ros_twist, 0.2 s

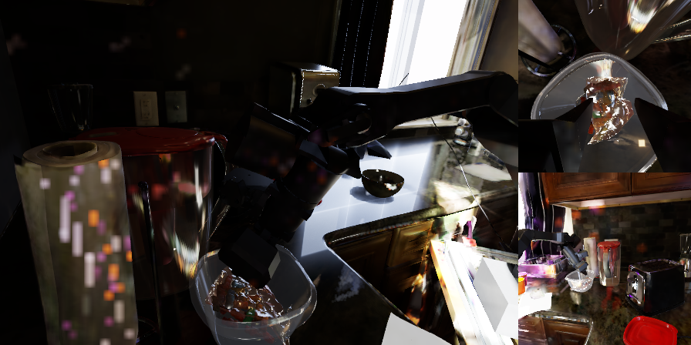R 484 267 104, 47 -2 -88, -2 -100 1, 50. Camera 357 598 374, 31 -88 -36, -94 -35 5

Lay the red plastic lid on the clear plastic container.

twist: {linear: {x: -0.075, y: -0.185, z: 0.069}, angular: {x: 0.01, y: 0.08, z: -0.86}}
gripper: {position: 0.033}
